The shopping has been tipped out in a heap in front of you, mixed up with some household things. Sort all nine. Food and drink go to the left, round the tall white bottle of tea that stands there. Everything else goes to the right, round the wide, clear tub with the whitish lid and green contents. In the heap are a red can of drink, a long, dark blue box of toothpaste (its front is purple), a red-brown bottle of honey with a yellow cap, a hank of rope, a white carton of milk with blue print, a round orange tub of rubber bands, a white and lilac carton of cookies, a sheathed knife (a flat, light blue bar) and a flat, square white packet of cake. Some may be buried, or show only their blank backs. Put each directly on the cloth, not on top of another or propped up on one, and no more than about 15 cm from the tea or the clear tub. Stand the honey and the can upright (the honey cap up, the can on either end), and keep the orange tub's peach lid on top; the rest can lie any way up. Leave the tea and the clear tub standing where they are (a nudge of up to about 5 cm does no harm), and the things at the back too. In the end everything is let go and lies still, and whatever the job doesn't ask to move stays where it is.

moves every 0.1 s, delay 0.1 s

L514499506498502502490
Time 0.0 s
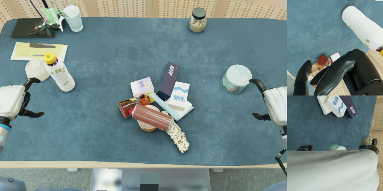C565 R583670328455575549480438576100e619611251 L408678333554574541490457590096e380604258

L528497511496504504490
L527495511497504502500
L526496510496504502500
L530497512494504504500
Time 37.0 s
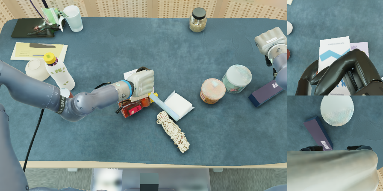C565 R604677375518598500486502599052e598585289 L484692355464585538591524534062e418601308

R473489498503512510500 L468502500500486500490
R478491498502509507500 L473502500500489500490
R479494497503509507500 L474504500500488500490
R473496495503512509500 L469506500500485500490
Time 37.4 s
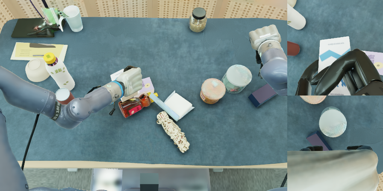C565 R595674375506600503502497600052e593582293 L473693355457585531584524549062e416603306

R475498495502509508500 L474506500500488500490
R475499494502508508500 L475507499500489500490
R474500492503511509500 L470509498500487500490
R474501493502509508500 L472508499500488500490
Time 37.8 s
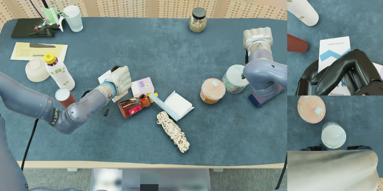C565 R585673373496600506515494599052e589582295 L463695355453585524575524562062e414606305

R476500494502509508500 L472510499500489500490e498505498
R475499493502510509500 L469512500500488500490e498506498
R473500493502509508500 L468511500500488502490
R474501493502509508500 L471516500500488501490
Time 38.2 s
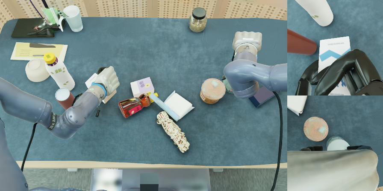C565 R574673371484598512531493595052e583584299 L449700355449585514561524575062e412610303

R472501492502510508500 L473521499500489500490
R472501492502510508500 L473523499500490500490
R469500492502510509500 L484528500500493500490
R467500490502511509500 L493534500500496500490
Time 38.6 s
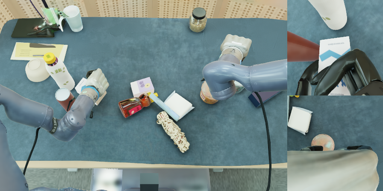C565 R562673368474595519545494589052e576588303 L439709356447585507549524583062e412616301

R471500492502509508500 L500530498499498500490
R471501491501508507500 L499515498
R469501490502510507500 L500504500
R464503488502510508500
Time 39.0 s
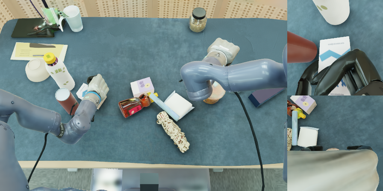C565 R549673365467590527558497582052e567592305 L439717356447585505548525584062e414623300

R467506485501507506500
R469508484501505505500
R469510483500505504500
R480507488500504502500
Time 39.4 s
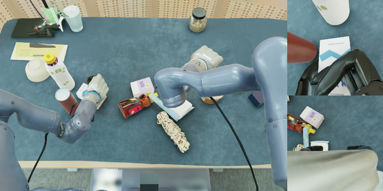C565 R537676361463587532564499577052e557597307 L439717356447585505548525584062e414623300

R483510486
R482514481
R476518477
R485512485
